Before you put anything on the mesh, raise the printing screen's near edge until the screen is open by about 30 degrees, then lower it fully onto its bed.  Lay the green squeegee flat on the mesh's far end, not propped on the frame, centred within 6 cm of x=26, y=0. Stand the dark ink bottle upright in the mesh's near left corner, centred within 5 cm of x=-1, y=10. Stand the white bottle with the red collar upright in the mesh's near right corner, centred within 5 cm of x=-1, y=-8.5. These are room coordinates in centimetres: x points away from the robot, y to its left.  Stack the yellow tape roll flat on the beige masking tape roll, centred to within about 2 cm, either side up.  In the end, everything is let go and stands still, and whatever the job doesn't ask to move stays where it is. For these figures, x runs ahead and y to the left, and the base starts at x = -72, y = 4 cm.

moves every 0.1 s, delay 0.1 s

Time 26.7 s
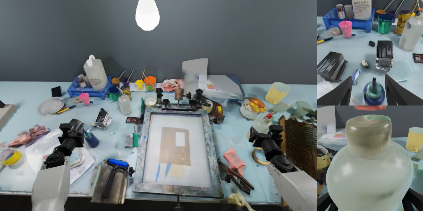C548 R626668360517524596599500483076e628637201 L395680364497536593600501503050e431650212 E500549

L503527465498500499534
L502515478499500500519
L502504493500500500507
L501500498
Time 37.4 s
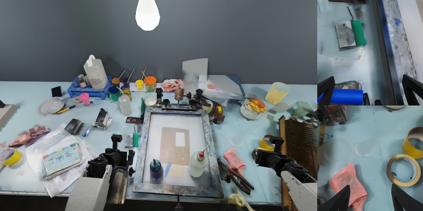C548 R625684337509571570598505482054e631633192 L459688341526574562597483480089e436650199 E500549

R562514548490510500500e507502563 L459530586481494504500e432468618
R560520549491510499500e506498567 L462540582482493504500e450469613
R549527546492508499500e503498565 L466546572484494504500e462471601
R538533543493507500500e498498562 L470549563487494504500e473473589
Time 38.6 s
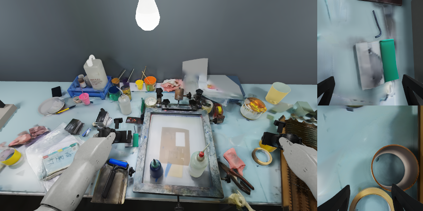C548 R652699362520582554594500466054e632633226 L449707371519587546598483491089e417640242 E500549

hold
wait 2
R502503502 L502507503
R503506505 L503514507
R507514510 L505522511499501500500
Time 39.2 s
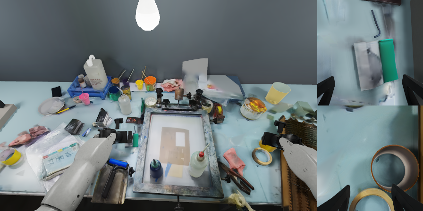C548 R653701362520582554594500465054e632633227 L450709371519587546598483491089e417640243 E500549

R506518517 L508523516e506493526
R508518520 L512519518e508494526
R506518520e494497527 L510514517
R503515517e494497524 L510508515501499502500
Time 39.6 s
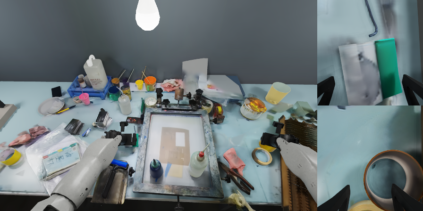C548 R657709367520582554594500465054e630633234 L454719375520587545598483490089e420639250 E500549

R503512514 L516506509500499503500
R502509511 L514508506500497506500
R502507509 L509510507500496509500
R500504507 L503509506500495510500e513501510
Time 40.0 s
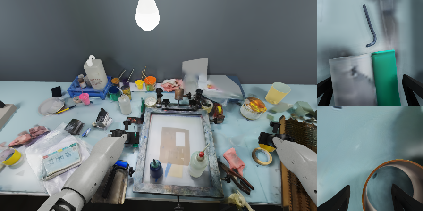C548 R659714371520582554594500465054e628632241 L457722378512588546599490493089e426640253 E500549

R498504504 L499505506501495509500e509499509
R500500500 L500500500500500500500 B500500500
R500500500 L500500500500500500500
L494503496
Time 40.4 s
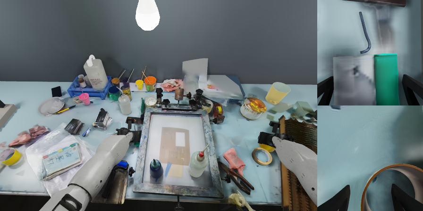C548 R659715372520582554594500465054e627632243 L459722381508588548600493495089e429640256 E500549

L498503499
L505501500
L502501500
hold
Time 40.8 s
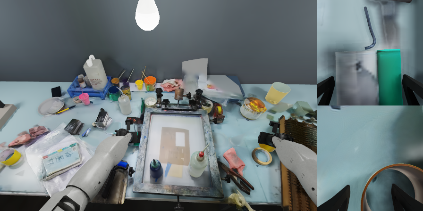C548 R659715372520582554594500465054e627632243 L458722380507588547600494497090e428640255 E500549

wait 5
L500501500
R499501500 L500502500
L499503499
R499501501 L498504499500500501500
R498501501 L496504498499499503500
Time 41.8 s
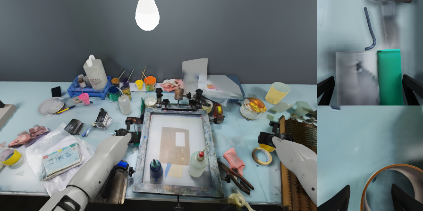C548 R659715372520582554594500465054e627632243 L458722380507588548600494497090e428640255 E500549

R497501501499500500500 L493505497499499504500
R497501502 L492505497499499504500e494496503
R496501502 L489506496499499504500e492496502
R497500502 L489505494498499503500
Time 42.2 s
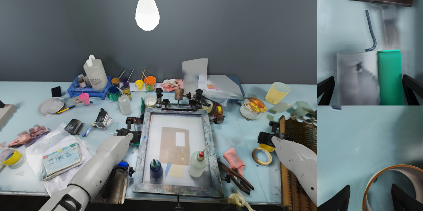C548 R658715372520582554594500465054e627632243 L458722381504587549600497497090e428639256 E500549

R498501500 L488506493498499502500
L489506493498499502500
L490506493
L491507493
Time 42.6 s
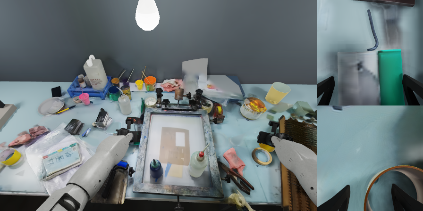C548 R658715372520582554594500465054e627632243 L457722381503587549600497498090e427639256 E500549

L492507494
L492506494
L493506494
L493506494
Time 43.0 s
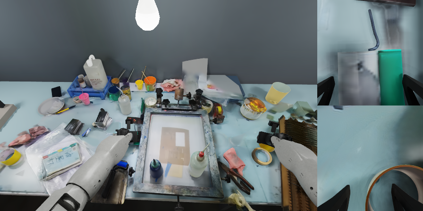C548 R658715372520582554594500465054e627632243 L457722381503587549600497498090e427639256 E500549

L495506495
L496505495
L496505495
L496505495
L497505496
L497505496
L497505496
L497505496
L497505496
L497505496
L497505496
L497505496
R500500500500500500487 L498503497
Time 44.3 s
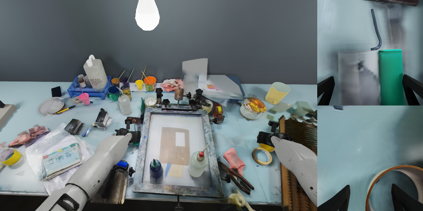C548 R658715373520582554594500465054e627632243 L456722381503587549600498498090e427639256 E500549

R500500500500500500487 L500501499
R500500500500500500460 L499501499499500501460
R500500500500500500460 L500502499499500501460
R500500500500500500475 L500502499499500501460
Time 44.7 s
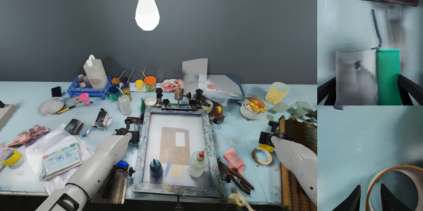C548 R658715373520582554594500465018e627632243 L455721381502587548600499499068e427639256 E500549

R500500500500500500492 L504504497499501500460
R500500500500500500492 L506506495499501499460
R500500500500500500492 L507506495499501499460
L507506495499501499460
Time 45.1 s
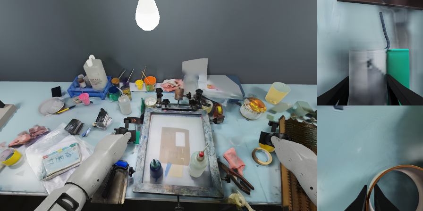C548 R658715373520582554594500465009e627632243 L454721382501587549600500499048e426638256 E500549

R500497500 L507498495
R501495500 L507491495
R501489500 L506471495499501499460
R501482500 L507454496499501498470e479494493
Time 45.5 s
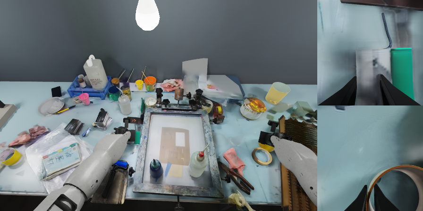C548 R657714373520582554594500466009e627632243 L452718380498588547600502500021e424638255 E500549

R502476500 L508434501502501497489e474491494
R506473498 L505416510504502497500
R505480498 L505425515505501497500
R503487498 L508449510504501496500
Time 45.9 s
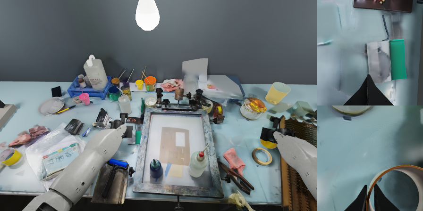C548 R656705374519582554594500466009e629632241 L450698377497590545600503499000e416636251 E500549

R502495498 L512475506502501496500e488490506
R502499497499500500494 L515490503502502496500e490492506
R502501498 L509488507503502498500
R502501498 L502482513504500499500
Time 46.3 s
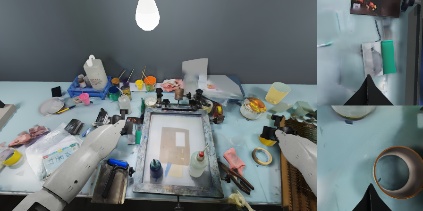C548 R656703374519582554594500466000e630631240 L453693375500590543600501498000e413634252 E500549

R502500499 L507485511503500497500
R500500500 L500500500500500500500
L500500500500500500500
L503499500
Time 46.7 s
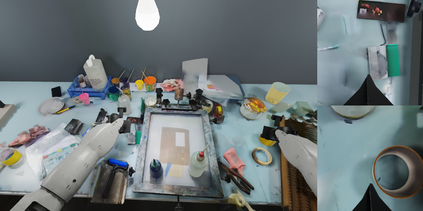C548 R656703373519582554594500466000e630631240 L451691377499590545600502499000e412633252 E500549

L505498501
L504498501
R500500499500500500514 L506505503501501497500
R500500499500500500507 L509511505501502495500
R500499499500500500510 L513526507502505493500e492490511
R501498499 L515536511504506490500e493489515
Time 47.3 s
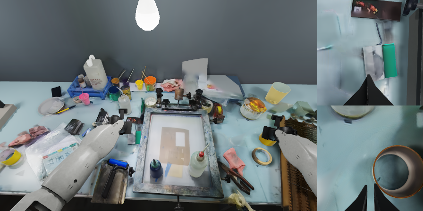C548 R656703373520582554594500466008e631631240 L454696377504589545600497496000e412633253 E500549

R502497499500500500519 L510536515504506490500
R503496498500500500517e510494497 L506534518504505491500
R503496497500500500524e511493496 L509527513503503494500
R507493498501499499517 L513522507502501497500
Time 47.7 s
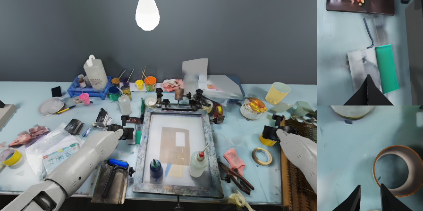C548 R656702373519583553594501466029e632630239 L456712380519586547598485488000e412631257 E500549

R504494499501499499518 L515514505501501498500
R502497499501500499511 L512512502
R501499498500500500509 L506504504
R500500500 L500500500500500500500
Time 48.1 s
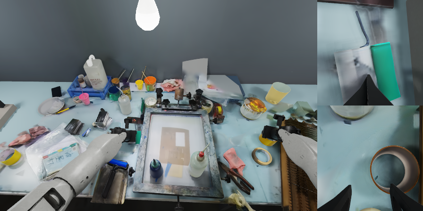C548 R657700372519583553594500466051e634629238 L459719380521586547598483487000e416632259 E500549

R500500500 L500500500
L501495499
L505494501
L504496501
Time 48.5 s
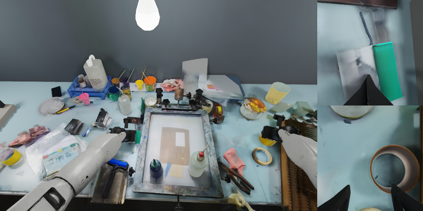C548 R657701372519583553594500467053e634629238 L458718381520586547598484488000e416632259 E500549

L504497501
L504497501
L504498501
L503499501
L503500501
L502501501
L502501501
L502501501
L499501500
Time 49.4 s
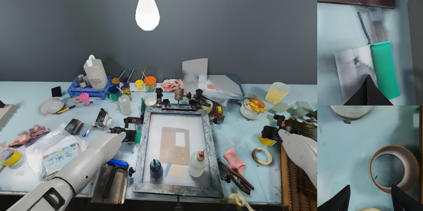C548 R657700372519583553594500467053e634629238 L459718380520586547598484487000e416632259 E500549

L498501500
L495500500
L492500500e492495501
L487500499e489494500
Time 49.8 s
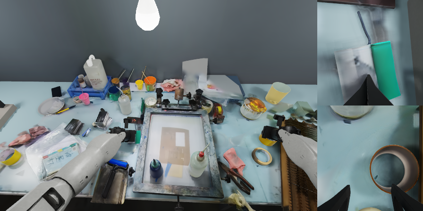C548 R657700372519583553594500467053e634629238 L458719380521586547598483487000e415632259 E500549

L483500498
L482500499
L483500499
L484500498
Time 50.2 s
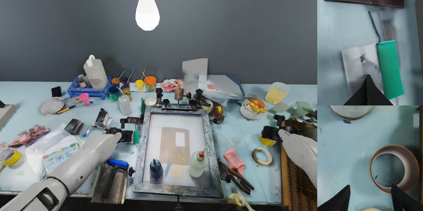C548 R657700372519583553594500467053e634629238 L453718380522585547598482487000e412630259 E500549

L484501498
L486502498
L489502498
L493502498
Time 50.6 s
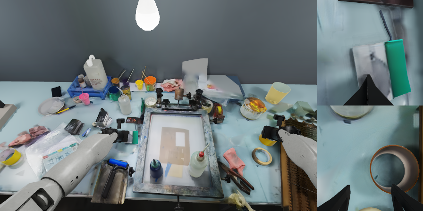C548 R657700372519583553594500467053e634629238 L448718380522585547598482487000e409629258 E500549

L494502498
L497497498501500500514
L498492499501500500507
L497487495500499501521
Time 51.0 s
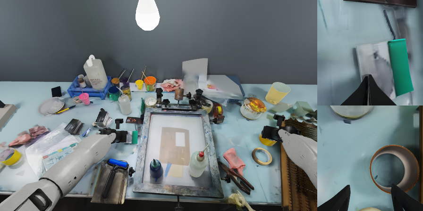C548 R657700372519583553594500467053e634629238 L447718379521585548598483487005e408628257 E500549

L499481495500498500515
L502481491500496499540
L501486486500495499535
L502491482499495499540
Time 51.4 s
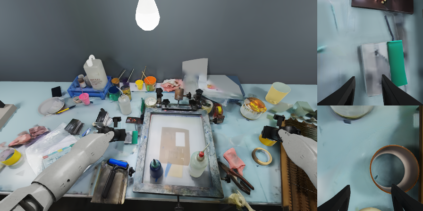C548 R657700372519583553594500467053e634629238 L445710377518585549598483492043e404628254 E500549

L502494482499495500530
L503496488500497500526
L504496493500499499514e493496496
L502498497500499499506e494496500
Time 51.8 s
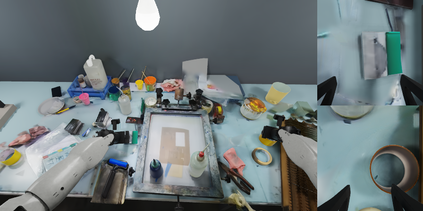C548 R657700372519583553594500467053e634629238 L446708371516586549599483498087e402628248 E500549

L498498501
L499496504
L500497503
L500498502
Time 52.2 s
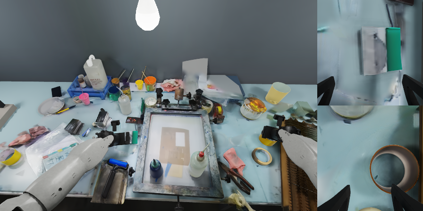C548 R657700372519583553594500467053e634629238 L446709370516586548599483499089e400628248 E500549

L501498502
L501498502
L501498502
L501499501
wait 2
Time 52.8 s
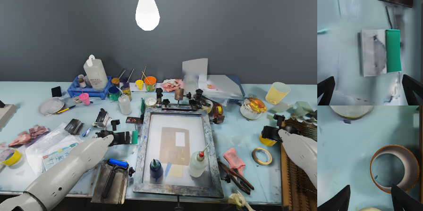C548 R657701372519583553594500467053e634629239 L446708370516586549598483499089e401628248 E500549

hold
R501503502 L502502502
R502506504 L504504504500502500500
R504512511 L507507509500503501500
R505515516 L510511512500504501500
R501515520 L515513514499504501500
R501516519 L515513515499504501500
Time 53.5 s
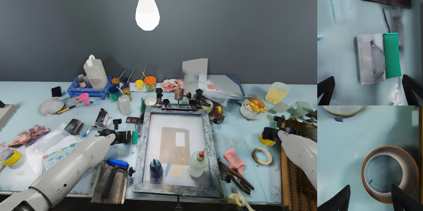C548 R661706374520583552594499466053e632629243 L448711374517586549599484495089e403628252 E500549

R501515518 L512512515500503500500
R502514515 L509512513
R501511514 L505514510
R501509513 L505515508
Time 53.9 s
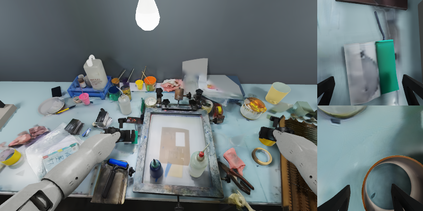C548 R662713379519583553594500466053e628628252 L452716379518586548598484491089e409629258 E500549

R500505510 L507512506500501501500
R499503508 L508508504
R499501504 L508505504500500501500
R498500503 L507505503500499502500
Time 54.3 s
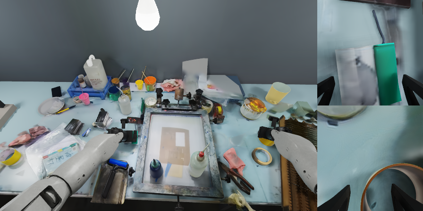C548 R663716381519583553594500466053e625627256 L454720381518586547598485491089e414630260 E500549

R498499503 L504507503500498504500
R498500502 L504508503500497505500
R497499503 L503508503500497506500
R498499503 L504507503500497506500
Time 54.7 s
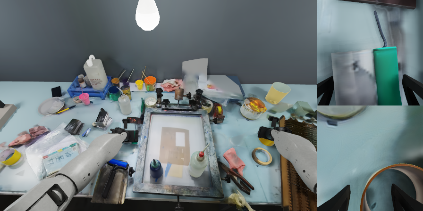C548 R663716381519583553594500466053e625627257 L455722382511587548599491494089e417631262 E500549

R498499503 L504505503500497505500
R499499502 L503505502500498505500
L502504501500499503500
L501503501499499502500
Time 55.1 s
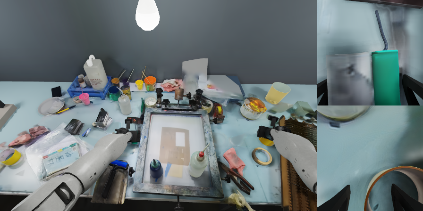C548 R662716382519582553594500466053e624627257 L456724383503587549600498498089e421632263 E500549

L500502500
hold
L500502499
L500502499
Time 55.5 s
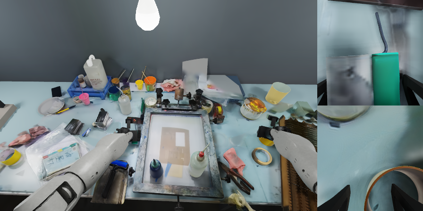C548 R662716382519582553594500466053e624627257 L456724384501587549600499499089e422633264 E500549

hold
R500500500500501499460 L500501499500500500460
R500500500500501499460 L500501499500500500460
R499501500500500500461 L500501500500500500460
R499501500500500500482 L500500500500500500460
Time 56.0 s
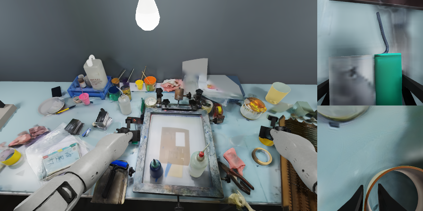C548 R662716382520582553594500465015e624627257 L455724384501587549600499499083e422633264 E500549

R501500500500500500492 L500500500500500500460
R500500500500500500492
R500500499500500500492
R500498500 L500498499
R500496500 L499496499
R500489500 L497490499
R499484500 L498484500
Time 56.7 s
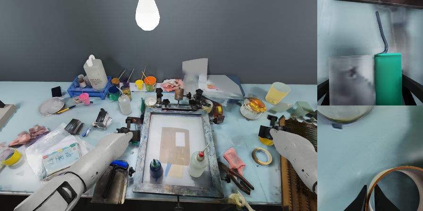C548 R661715383519582554594500466010e625627257 L456724383501588548600500499083e422632264 E500549

R503481497 L495478501
R506478497 L492476500
R505481498 L493479500
R503486499 L495485501
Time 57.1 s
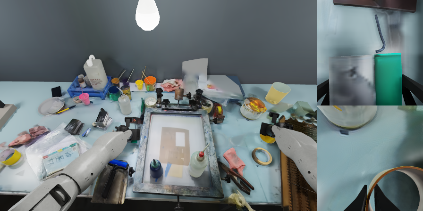C548 R660707383519582554594500466010e627627254 L455717382501588547600500498083e418632262 E500549

R501494498 L497492500
R501499497 L499496501
R502500497 L500497501
R503500498 L499498501
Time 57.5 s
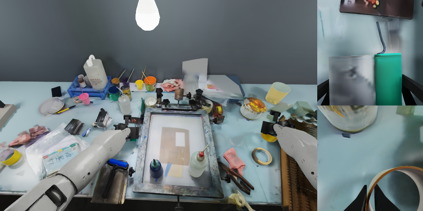C548 R660705383519582554594500467010e629627252 L455714383501588548600500498083e416631261 E500549

R503499499 L499498501
R502498500 L499498501
L499498501
L499498501
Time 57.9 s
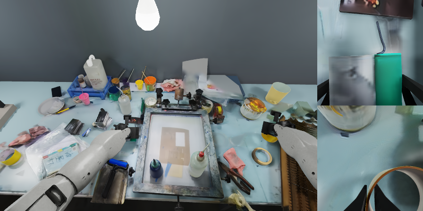C548 R661705383519582554594500466010e629627252 L455714383501588548600499498083e416631261 E500549

hold
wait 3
R499501498 L499492500
R498500497 L499485500
R495501492500499500492 L499468501
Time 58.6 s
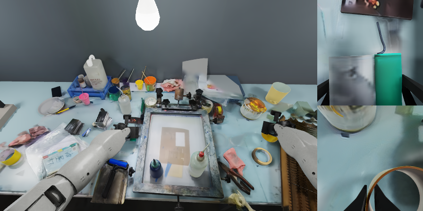C548 R661705383519582554594500466010e629627251 L455712382501588548600499499083e415631261 E500549

R493501488500498499492 L498455501
R490502483499497499492 L500446502
R488504479499497500492 L500446502501502500490
R486503477499496500492 L516462500501510500490e480480509
